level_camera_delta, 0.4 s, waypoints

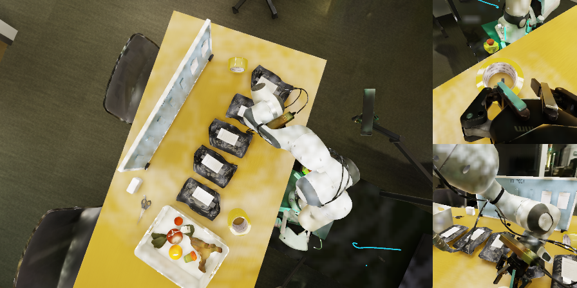R 314 1381 120, 37 70 -61, -85 0 -52, 61. Camera 1432, 0 100 7, 100 0 0

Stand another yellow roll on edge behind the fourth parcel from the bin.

R509508482501500500460
